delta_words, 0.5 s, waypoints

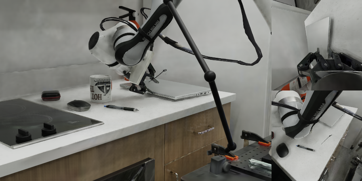R 70 276 1460, 64 58 51, -46 82 -35, 41. Camera 316, 0 20 98, 100 0 0

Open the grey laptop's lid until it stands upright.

R left 7 down 6 away 3 ccw 2 close 1
